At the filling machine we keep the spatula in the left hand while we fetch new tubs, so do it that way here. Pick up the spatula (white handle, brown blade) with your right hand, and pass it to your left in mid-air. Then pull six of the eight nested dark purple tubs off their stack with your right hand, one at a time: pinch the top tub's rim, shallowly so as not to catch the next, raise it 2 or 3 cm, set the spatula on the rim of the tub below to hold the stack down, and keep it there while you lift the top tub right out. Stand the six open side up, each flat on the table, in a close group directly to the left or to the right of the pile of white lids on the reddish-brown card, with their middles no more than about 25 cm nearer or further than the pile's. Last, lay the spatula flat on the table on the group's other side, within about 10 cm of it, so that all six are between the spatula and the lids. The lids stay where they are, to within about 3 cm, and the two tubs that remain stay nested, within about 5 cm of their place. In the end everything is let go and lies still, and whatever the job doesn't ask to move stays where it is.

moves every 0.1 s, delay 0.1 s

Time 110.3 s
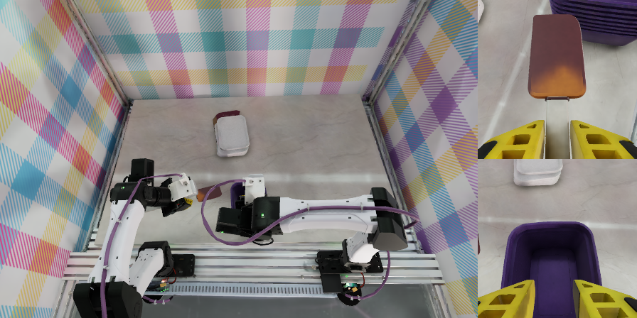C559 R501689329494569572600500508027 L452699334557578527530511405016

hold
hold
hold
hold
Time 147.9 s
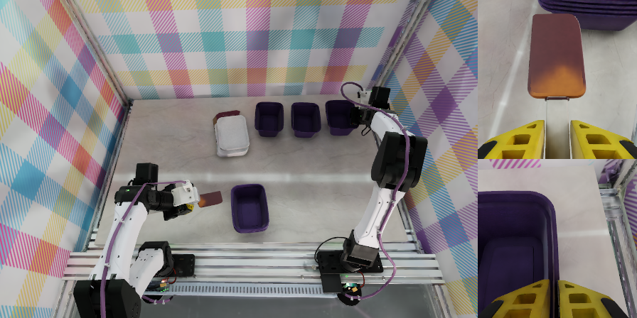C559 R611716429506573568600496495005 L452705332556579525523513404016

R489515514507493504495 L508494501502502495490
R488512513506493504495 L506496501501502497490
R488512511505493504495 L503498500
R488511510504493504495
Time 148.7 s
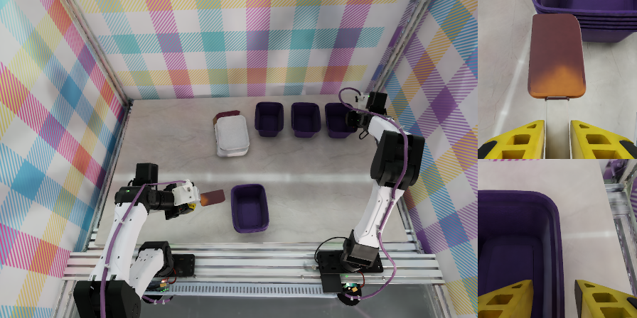C559 R611720430505571570600497496031 L454704332560576525522515404016

R489505508504494504500
R492500507503495503500
R494491501501497502500
R495487494499498502500
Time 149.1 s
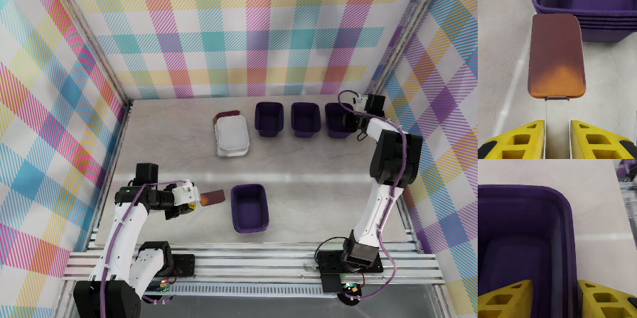C559 R609722431501570571600500499031 L454704332560576525522515404016

R497471491500499501500
R499454488502501500500
R489449479503501499500
R481445471504502499500
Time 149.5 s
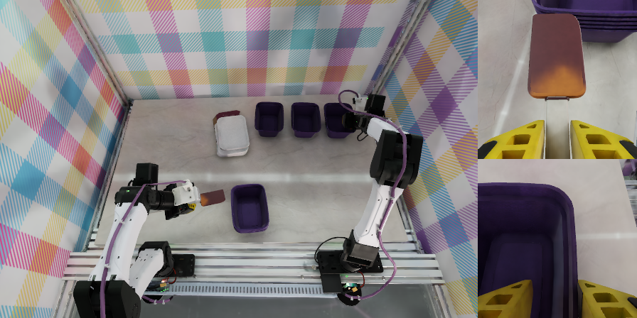C559 R608718430499571571600501500031 L454704332560576525522515404016

R467456455503502499500
R453470446500503500500
R445480440499503500500
R447479441501505499500
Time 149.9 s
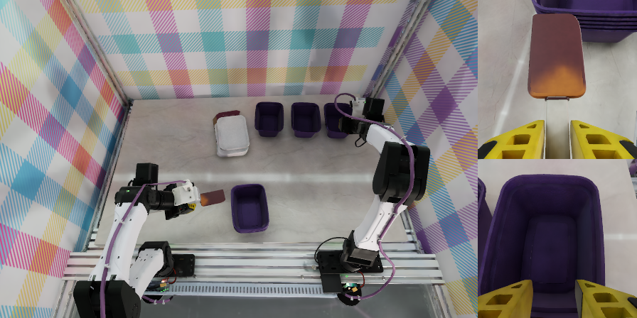C559 R593712413496572569600502504031 L454704332560576525522515404016

R453477442502507498500
R457475443503509498500
R459476444504510498500
R461481441502511498500
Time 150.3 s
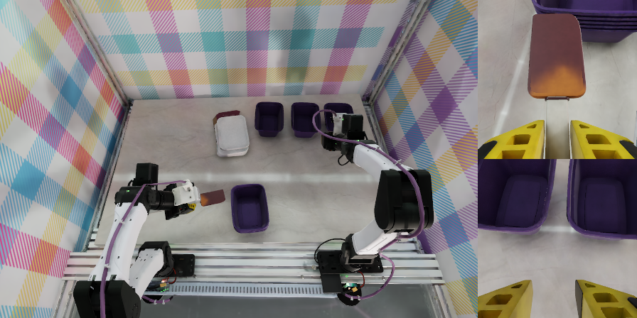C559 R573709394494571570600501507031 L454704332560576525522515404016

R463485438500512498500
R465488437499513498500
R467490436499513498496
R469492435499514498500
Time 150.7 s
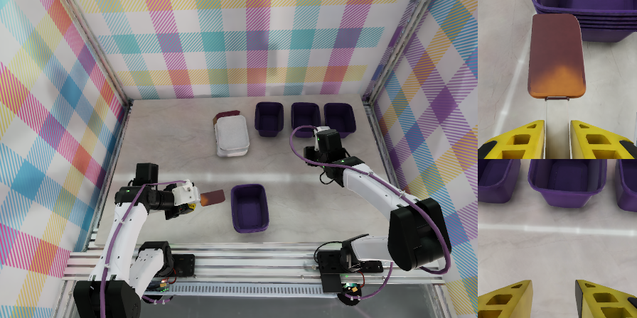C559 R553705376492570571600502508030 L454704333560576525522515404016

R470488437500514498500
R470484440502514499500
R471483442503513499500
R470478445504512499500
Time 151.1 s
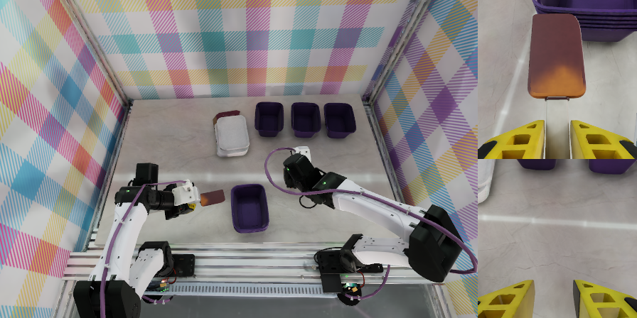C559 R534704355490572568599504511028 L454704333559576525522515404016

R468477450505511499500
R468481452504509497500
R477484461505509496500
R484483469506508496500
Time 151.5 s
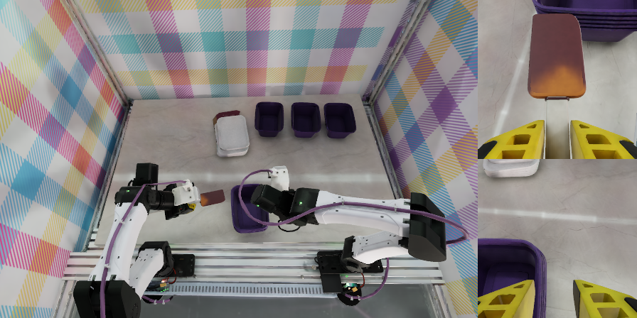C559 R514702337486573566599506515028 L454704333559576525522515404016

R499486482507508495500
R508489490507507494500
R516490498507507494500
R516487503508506494500
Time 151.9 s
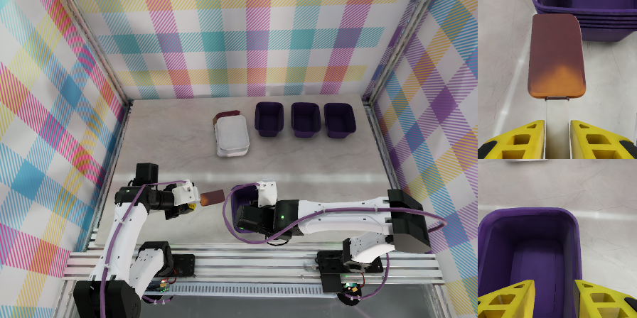C559 R509703330488574566599506512028 L454704333559576525522515404016

R515484505508505495500
R514483506508504495500
R513483506508503495500
R513483506508503495500
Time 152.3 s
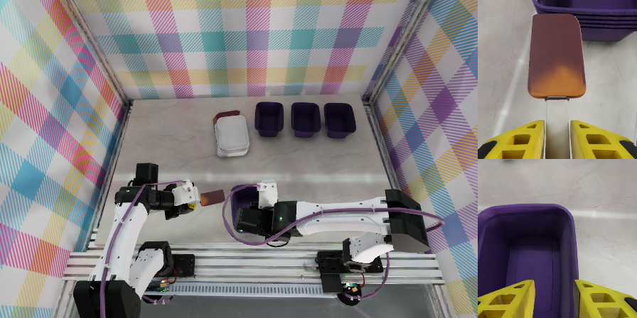C559 R510703330489574567599505511028 L454704333559576525522515404016

R512486505507503496500
R512490504506502495500
R511494503504502496500
R508495502502501497500
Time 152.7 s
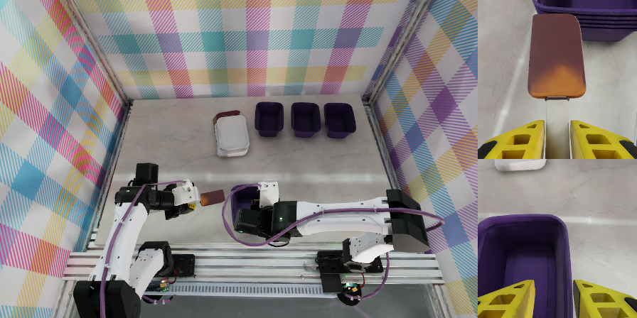C559 R512700331493570571600501509028 L454704333559576525522515404016

R504497501
R501497501
R500498500
hold
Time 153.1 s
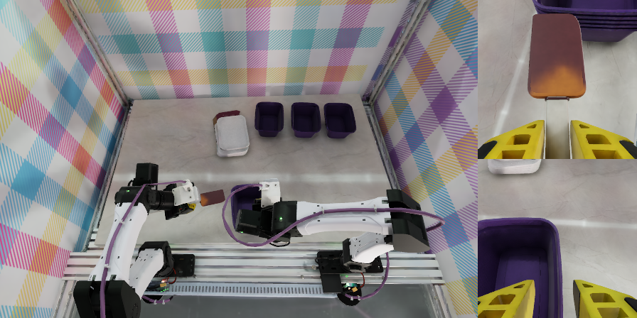C559 R513699331495570572600499508028 L454704333559576525522515404016

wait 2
R496506501500500504500 L500501500
R493513501500500506500 L500502500
R497526501500500504500 L501504500498500500490
R502538501500500501500 L501506499496501500490
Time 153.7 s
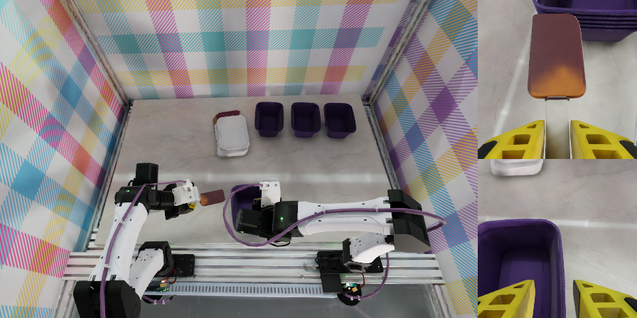C559 R513701331493569572600502508028 L454704333559576525522515404016

R504538500 L502507499495501500490
R502533501500500500500 L501508499495501500490
R499525501 L501506499496501500490
R498520501499500499500 L501505500497501500490
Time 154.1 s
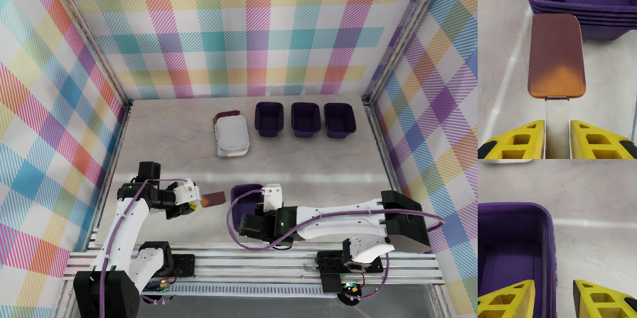C559 R515708331493569572600501508028 L454706332560578520521508403016

R499517501499500499494 L501504500
R500516501499500498494 L501503500
R500516501499500498494
R501516501499500497500
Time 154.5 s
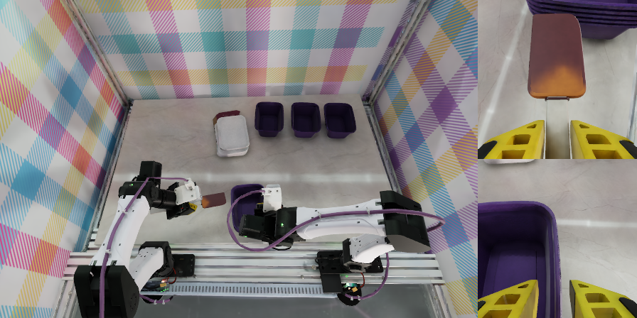C559 R514708331492569572600503508021 L454707332560578518521506402016

R502516500499500497500
R502514500499500497500
R501509500
R499503500
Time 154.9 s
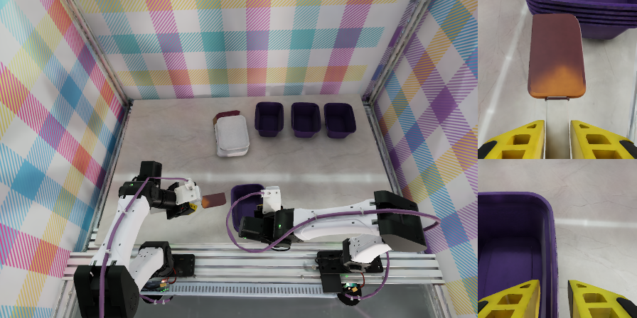C559 R514712331494569572600500508020 L454707332560578518521506402016

hold
hold
hold
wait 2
R501501499499500500480
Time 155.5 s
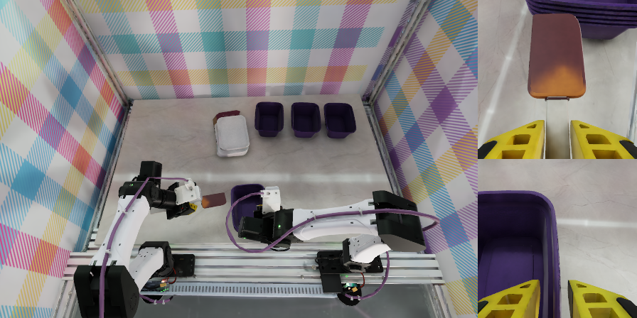C559 R514712331493569572600501508020 L454707332560578518521506402016

R501501499499500500480
R500501499500500500493
R501501499500500500495
R501501499500500500495
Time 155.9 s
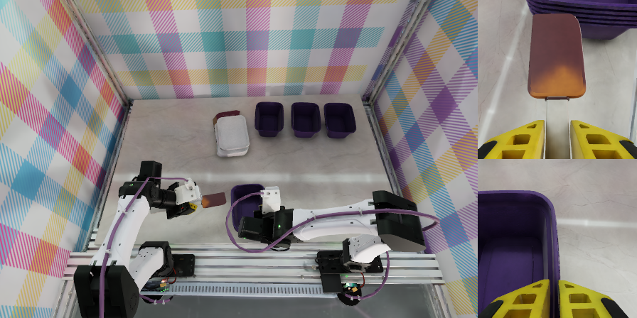C559 R514712331493569572600501508005 L454707332560578518521506402016

R501501500500500499495
R502496500500500501495
R503491500500500503495
R502484500500500505495
R502478499501500508495
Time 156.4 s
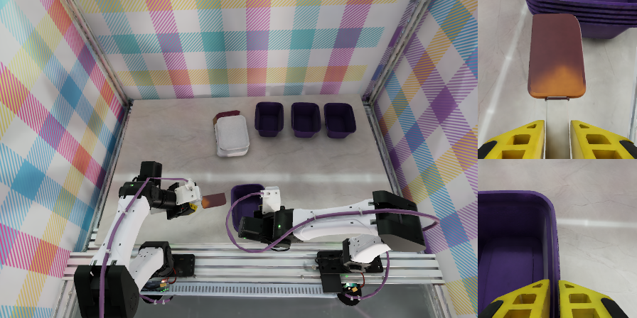C559 R514712331493569572600501508005 L454708332560578518521506402016

R501479500501500507495 L504500497499503500490
R502484500501500505495 L508500494499505500490
R502490500 L512500492499508500490
R502492500 L513500491499509500490
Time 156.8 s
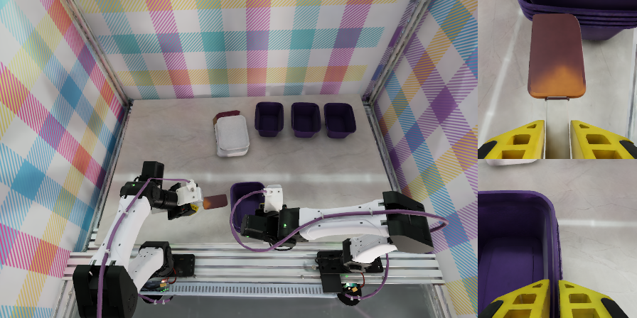C559 R514709331490569572599506508005 L457708331561578514516506401016

R502492500 L512500491499508500490
R502492500 L510500492499507500490
R502492500 L505501496498504500490
R501494500 L502502498
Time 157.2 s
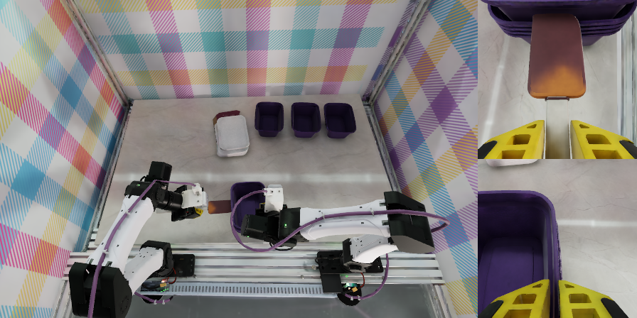C559 R514708331489568572599507508005 L460708328562578509507506400016

R500496500 L499504500496499500490
R499498500 L499505501496499500490
L498505501495499500490
R499498501 L499505501496499500490
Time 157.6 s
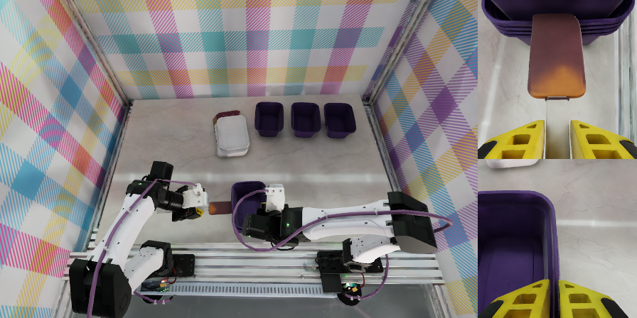C559 R515707331489568572599507508005 L460709328561579507507503400016

R498498501 L499503500497499500490
R498498501
R498498500
R498498500
R498498500
R499498501
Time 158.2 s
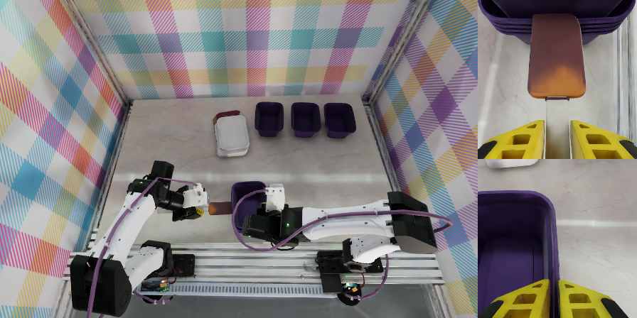C559 R515707331489568572599507508005 L460709328562579506507502400016

R499498501
R499499501
R499499500
hold
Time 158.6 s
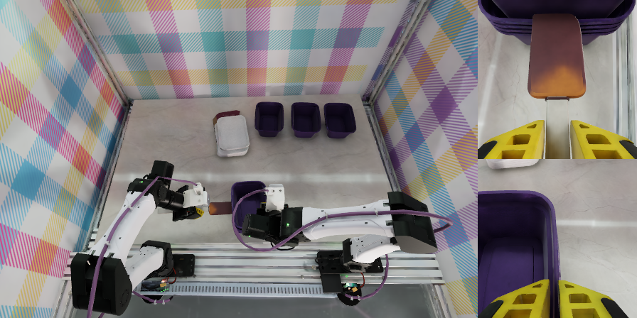C559 R515707331489568572599507508005 L460709328562578505507501400016

hold
R504490500500499497495
R508480499499499492495
R501461501499497493495
R494448502499495494495
R497457514499494494495
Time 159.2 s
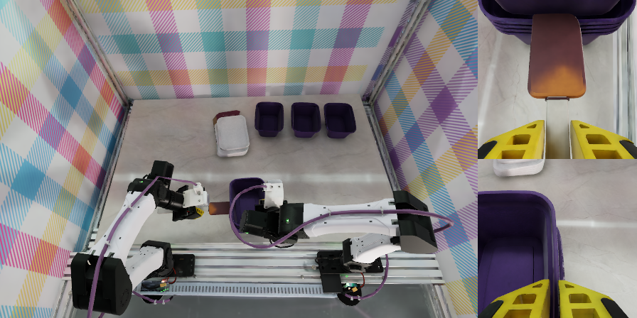C559 R512695331488568572599507510005 L460709328562578505508501400016

R503472526499493493495
R518493547499495492495
R522500561498495494495
R520501573500495499495
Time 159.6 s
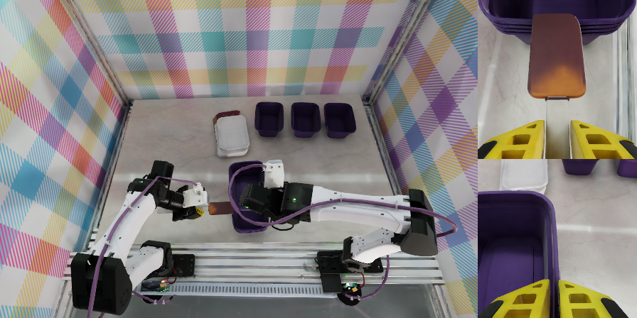C559 R517687346493568573600502508005 L460709328562578505508501400016

R516505578502494501495
R511516578503493502495
R508524579504493503495
R503544569502493502495 L499498501502500500490
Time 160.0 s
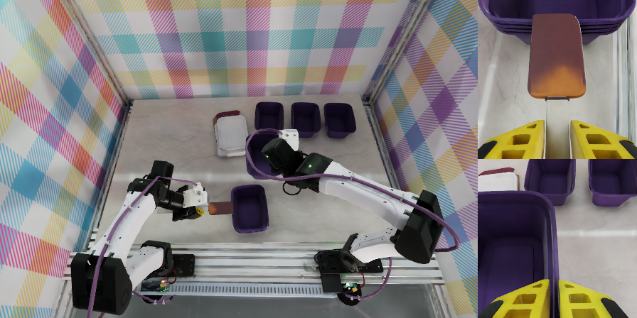C559 R529687371497567574600502501005 L460709328562578505508501400016

R501557558501494501495 L500495501504500500490
R494559538501493502495 L500492501506500500490
R490554525502493503495 L500489501508500499490
R487548513502493504495 L500488502509500498490
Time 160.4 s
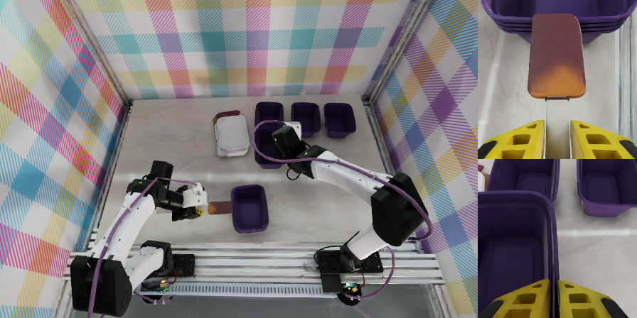C559 R535705384501569572600498501005 L459709329561579509508505400016

R487545508501494503495 L500487502508499497490
R488537506501495503495 L497490504506497497490
R490531506501496503495 L494493506505495497490
R491523505501496503495 L492496507504494497490
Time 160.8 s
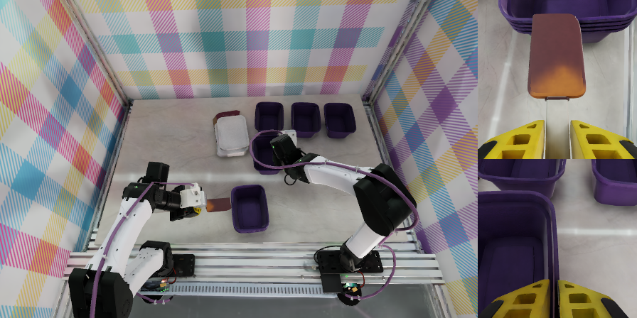C559 R533716386499569572600498503005 L457707330560578517514510402016

R492520505500497503495 L492496507504494498490
R493517503500497503495 L494497506505495498490
R494516502499497503495 L496496506505496498490
R494514501499497503527 L499496504505498497490
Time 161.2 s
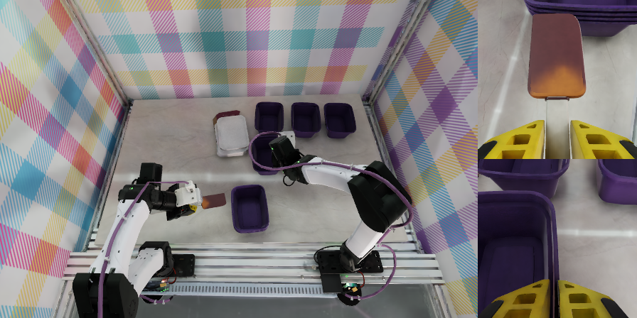C559 R532717386499569572600498504005 L454707332558579521521511403016

R495514500499497502527 L501495504504500497490
R495514500499497502520 L503495503504501497490
R495515500499497502500 L505494503504501497490
R496513499499497502500 L505494502504502497490
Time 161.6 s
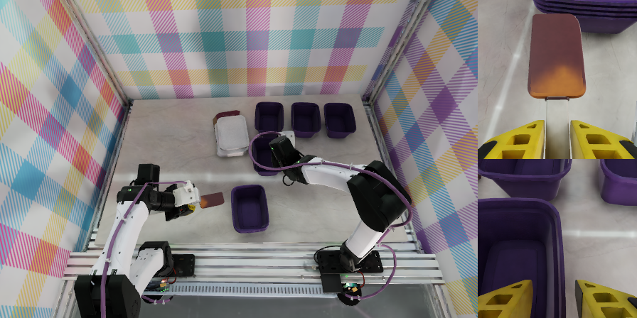C559 R532718387497569572600500504031 L453707332557579523523511403016

R497509499 L505494503504502497490
R499495498499499500500 L505495502504502497490
R501484496498500499500 L505495501503502497490
R504473489498502498500 L505496500502502497490
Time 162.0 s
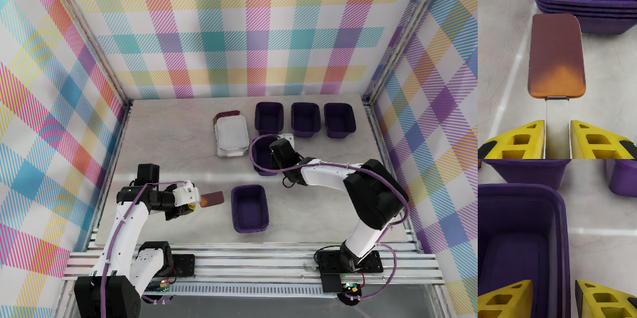C559 R532721386496570571600500506031 L453707333558578525523514404016

R505461483499504499500 L504497500
R502454471501505500500 L502499500
R498455461502507501500
R491466443502507500500
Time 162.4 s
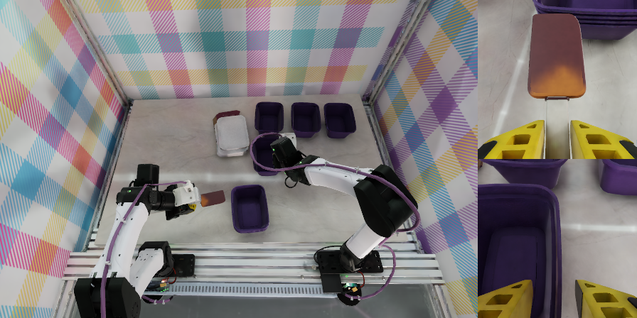C559 R531713380495571570600500506031 L454706333560576525522514403016

R490476431501508498500
R489478425501508499500
R491479424501508499500
R494479428502508498494
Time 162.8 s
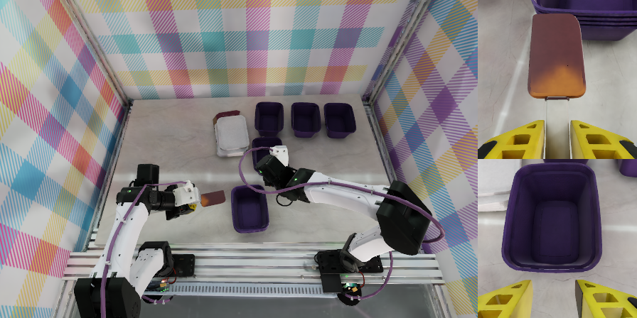C559 R519706357491571570599503510031 L454706333560576525522515403016

R493478432503507498494
R494475444504506499495
R496477455505506499500
R506486471505506496500
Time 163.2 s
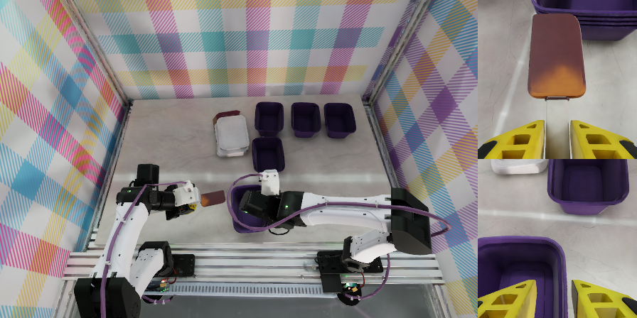C559 R510702336486572568599507513025 L454706333560576525522515403016

R512494481504506494500
R516494492505506493500
R515491499505505495500
R512489502506504496500
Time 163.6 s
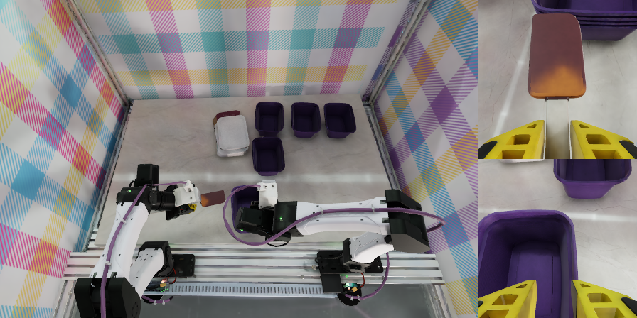C559 R510704330489573568599505511025 L454706333560576525522515403016

R511488502506503496500
R511488502506503496500
R511488502506503496500
R510489502505502496500
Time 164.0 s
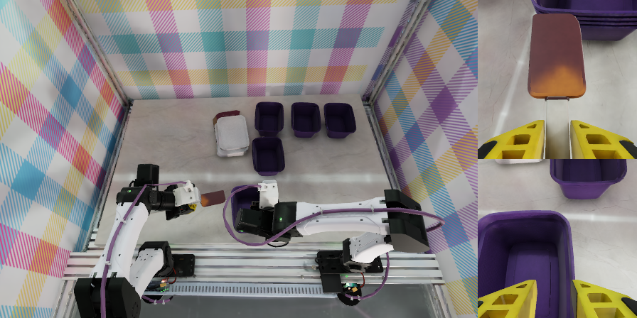C559 R511703331490572569599504510025 L454706333560576525522515403016

R508491502504501496500
R507495501502501497500
R505497500
R502499500
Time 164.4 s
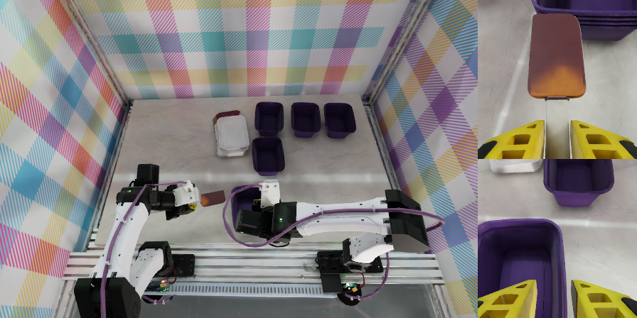C559 R513701331494569572600501508025 L454706333560576525522515403016

hold
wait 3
R496506500500499503500 L500501500
R492512501500499505500 L500502499499499500490
R496525501500499504500 L501504499497500500490
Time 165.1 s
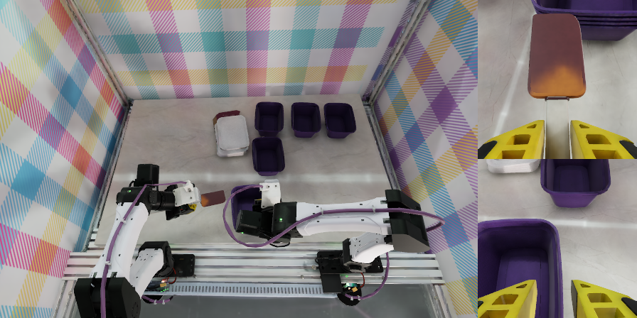C559 R513701331493569572600501508025 L454706333560576525522514403016

R502537500500499501500 L501505499496500500490
R505538500 L501506500495500500490
R503533500499500499500 L501507499495500500490
R499524501 L502505499496500500490
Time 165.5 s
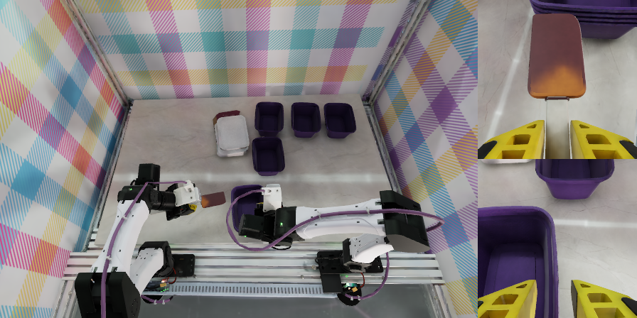C559 R515709331493569572600501508025 L454708332560577520522509403016

R499520501 L502504499497500500490
R500517500 L502503500
R501515500 L501503500497500500490
R502514500499499498494 L501502500
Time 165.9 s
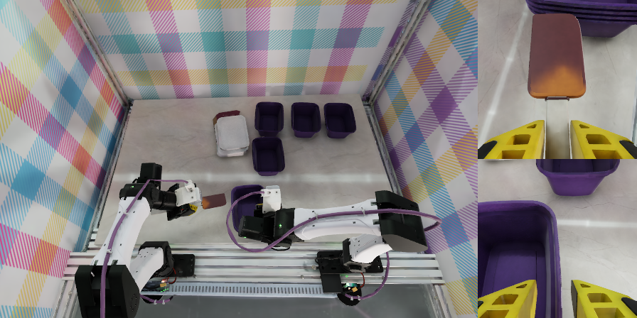C559 R514711331493569572600502508025 L454709332560578518521506402016

R502514500499499498494
R503514500
R502512500
R500507500
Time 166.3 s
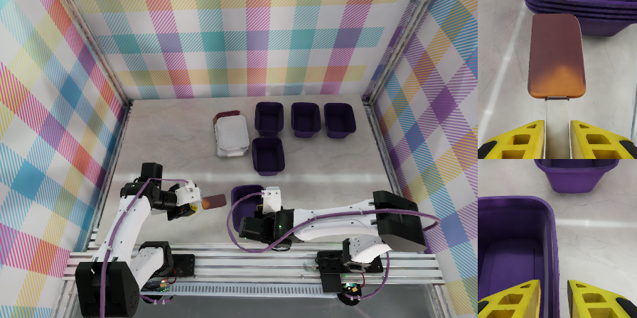C559 R514713331493569572600501508020 L454710332560578517520505402016

R499503500
hold
hold
R501502499
